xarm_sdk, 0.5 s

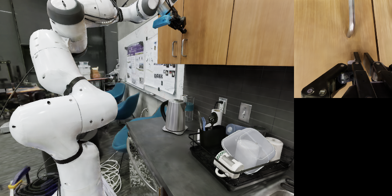R 698 139 703, 80 -15 -58, 20 98 1, 14. Camera -98 -408 519, 65 72 -24, 74 -67 -1
arm.set_servo_cartesian([698.3, 139.1, 703.0, 179.1, 54.6, 168.0])
arm.set_gripper_position(130)

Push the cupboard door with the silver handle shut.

arm.set_servo_cartesian([630.4, 158.5, 707.5, 179.9, 55.2, 168.1])
arm.set_gripper_position(684)
